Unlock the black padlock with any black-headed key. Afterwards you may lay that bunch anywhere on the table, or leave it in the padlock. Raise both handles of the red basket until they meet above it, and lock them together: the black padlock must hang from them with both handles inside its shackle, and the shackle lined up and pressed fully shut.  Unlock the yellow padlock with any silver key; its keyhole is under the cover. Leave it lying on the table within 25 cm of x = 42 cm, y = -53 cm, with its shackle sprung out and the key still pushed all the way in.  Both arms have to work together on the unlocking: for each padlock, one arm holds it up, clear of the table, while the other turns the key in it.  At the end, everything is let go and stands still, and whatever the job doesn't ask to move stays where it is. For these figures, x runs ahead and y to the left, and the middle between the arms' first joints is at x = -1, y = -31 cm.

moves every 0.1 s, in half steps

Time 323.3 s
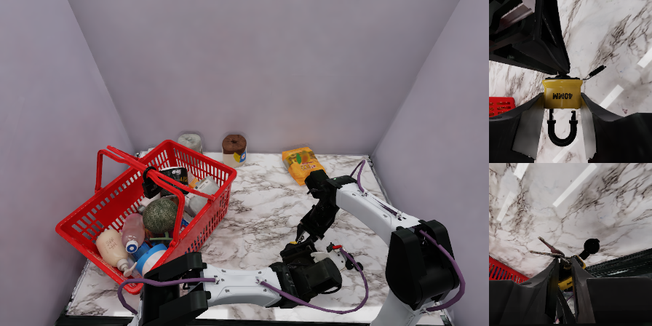C547 R548688341486599497570508429017 L542685333532550580553561441044

R514504484489502489490 L519500494495508492490
R514504484489502489490 L519500494495508492490
R515510486492502485490 L521508494489508477490
R517516486498504482490 L522516496484506462490
R519522488502504478490 L522522498478506446490
R519526490506506477490 L524528499473506439490
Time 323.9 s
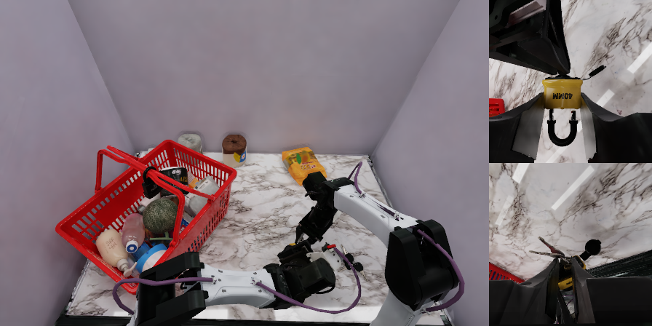C547 R548691340490599497570505428017 L541688332538549578559552438044

R522522496512504477490 L526524503472504433490
R522518498514502478490 L529520505472502431490
R522512500516500478490 L529514505474502428490
R520510500516498478490 L529512505474502430490
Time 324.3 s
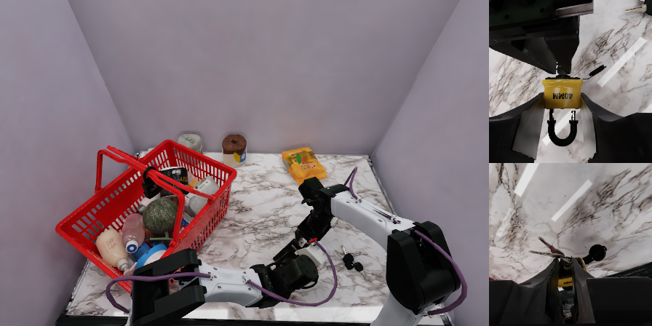C547 R549695340497600504569505428017 L542693333550546574571528435044

R514514496514498480490 L522516502477502436490
R509520491512498483490 L518520496480504444490
R502526484509500487490 L511526489485504459490
R498530482505500489490 L509528487489504471490
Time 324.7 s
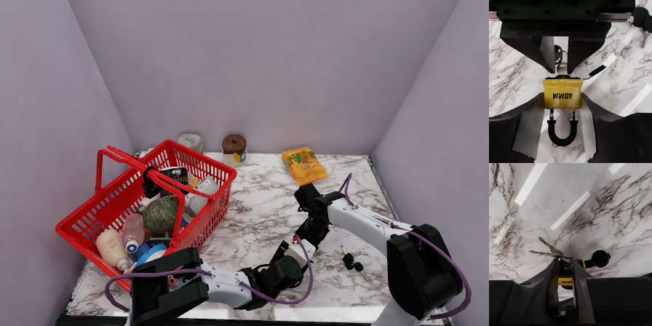C547 R549699339502600509571505430017 L541698331559541570574508433044

R501522488503500492490 L511520493494502481490
R501522490503502494490 L511518495496502484490
R501520490501502494490 L510518495498502486490
R499522488 L509520493498502486490
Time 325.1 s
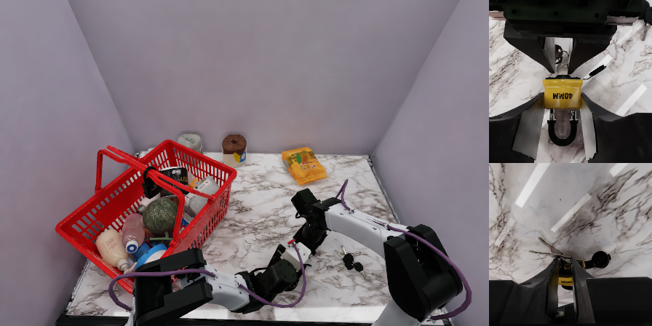C547 R547702338502599510571505429017 L540701330560541569574505433044

R499520488 L509516493499502488490
R501514492 L512510497499500488490
R501516492 L512512497499500490490
R503516494 L512512499499500490490
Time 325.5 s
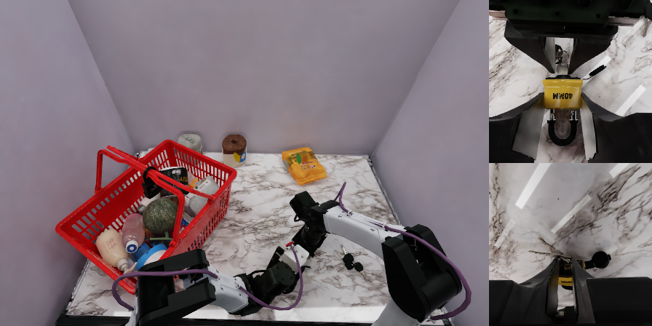C547 R547704337503599511570505429017 L540703330560540569574504433044

R503520494 L512516499499500490490
R501522494 L512518499499500490490
R502518496 L512514499499500490490
R502516496 L510510499499500492490
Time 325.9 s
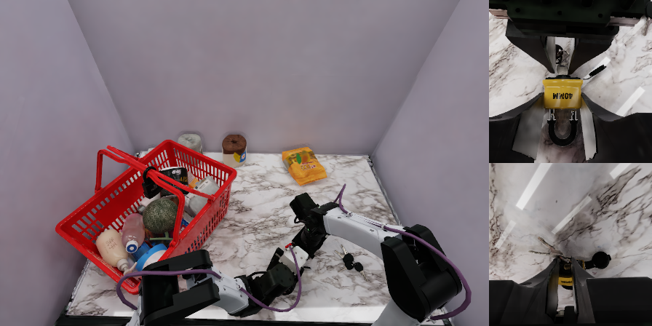C547 R547705337503599511570506429017 L540704330561539569574503433044

R501514494 L510510499497500494490
R499514494 L510510499497500494490
R499514494 L510510499497500494490
R499514494 L510510499497500494490
R499514494 L510510499497500494490
R499514494 L510510499497500494490
R501514494 L510510499497500494490
R499514494 L510510499497502494490
R499514494 L510510499497502494490
R501514494 L510510499497500494490
R501514494 L510510499497500494490
R499514494498500496514 L510510499497500494490
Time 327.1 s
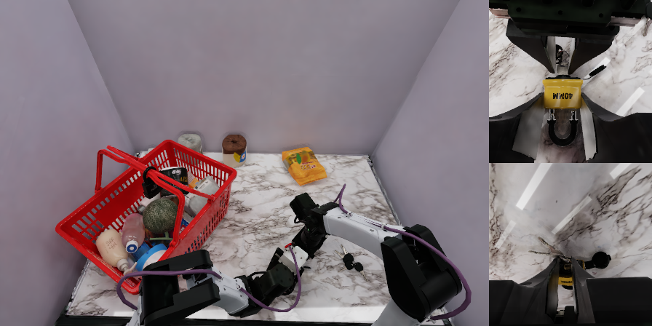C547 R547705337503599511570506429017 L540704330561539569574503433044

R499514494498500496514 L510510499497502494490
R501514494498500496513 L510510499
R514514502499502492500 L508510499
R516514502499502492500 L508510499
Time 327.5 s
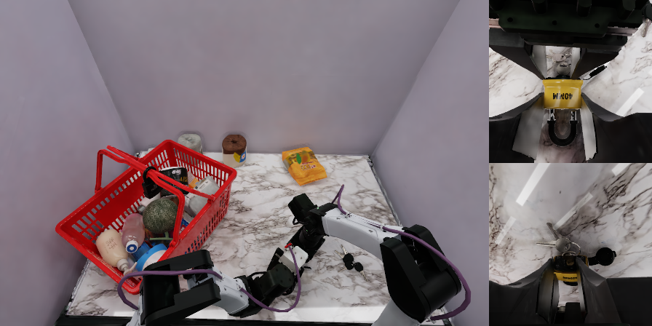C547 R545705336501599511571507430030 L540704330561538569574503433044

R516514502499502492500 L508510499
R516514502499502492500 L508508499
R516514502499502492500 L508508499
R516514502499502492500 L508510499
R516514502499502492500 L508508499
R516514502499502492500 L508510499
R516514502499502492500 L508508499
R516514500499502492500 L508510499
R516514502499502492500 L508508499
R516514502499502492500 L508510499
R516514500499502492500 L508510499
R516514502499502492500 L508508499
R516514502499502492500 L508508499
R516514502499502492500 L508508499
R516514502499502492500 L508508499
R519510504499502492500 L508510499
R519508506499502492500 L508510499
R521504508499502492500 L508508499
R523502512499502492500 L508510499
R523502512499502492500 L508508499
R523502510499502492500 L508510499
R521502510499502492500 L506510499
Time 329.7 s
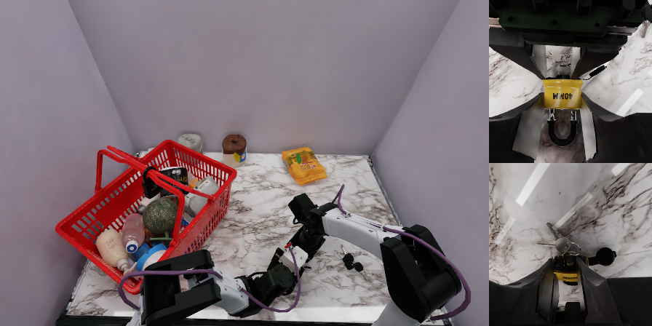C547 R546705336501599511571507430030 L541704330562538569574502433044

R521502510499502492500 L506510497
R521502510499504492500 L506510497
R521502512499504492500 L506510499
R519502510499502492500 L506510499
R517504510499502492500 L504510500
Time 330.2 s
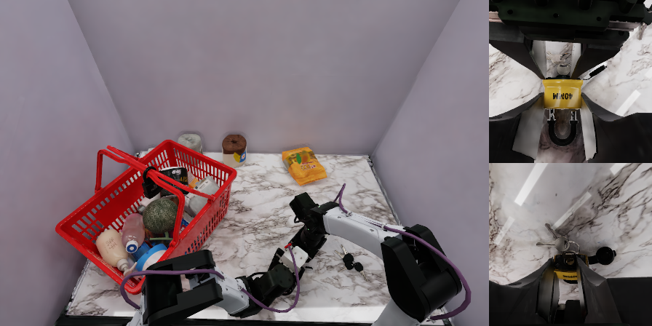C547 R547704336502600509571505430030 L542704329563536569574500432044

R513504511501502494500 L500510498
R511506511503502494500 L498510498
R509506511503502494500 L498510498
R509506511503500494500 L498510498
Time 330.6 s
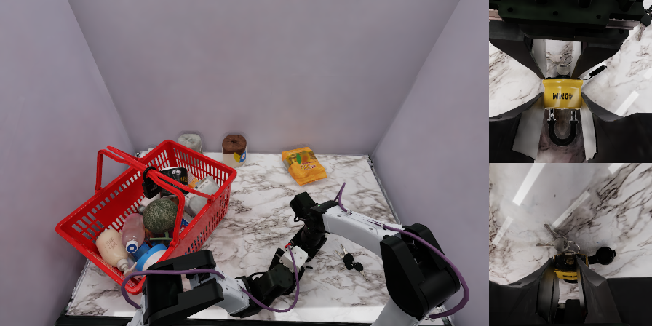C547 R547704336502600508571504430030 L542704330563536569574499433044

R509504511506500495500 L498508498
R507502511506500495500 L498508498
R505498510506500497500 L496508498
R503498510506500497500 L496508498
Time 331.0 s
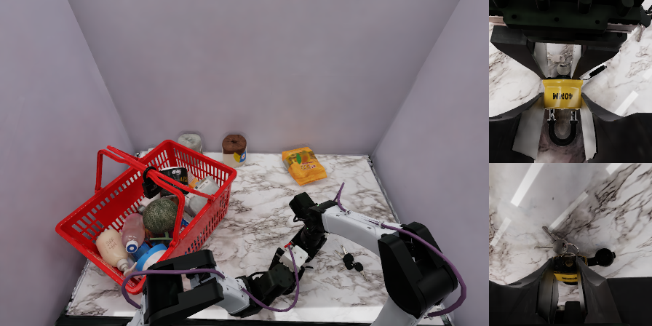C547 R547705336503600507571503430030 L542704330563536569574499432044

R503498508 L496508498
R503498508 L496508498
R503498508 L496508498
R501498508 L496508498
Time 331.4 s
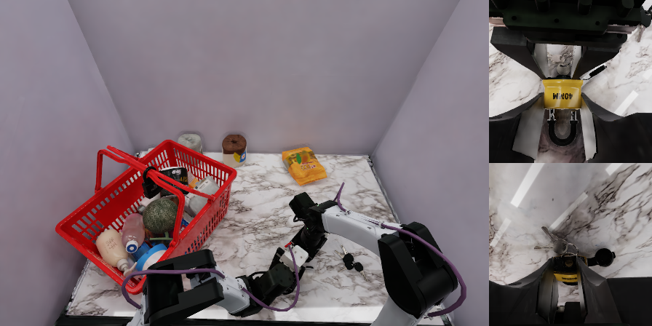C547 R547705336504600507571502430030 L542704330563536569574499432044

R501498506 L494508497
R501498506 L494508497
R502498504 L494508497
R500498504 L494508497
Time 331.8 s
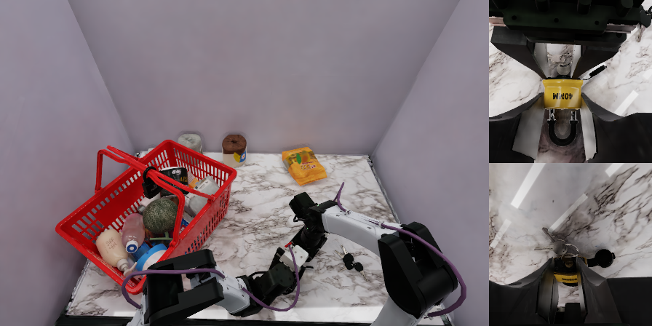C547 R548705336505600508571503430030 L542704330563536569574499432044

L494508497
L494508497
L494508497
L496508496
R504498502 L496508498
R508500503 L494506499
R513500505 L496506496
R515500506 L496506496
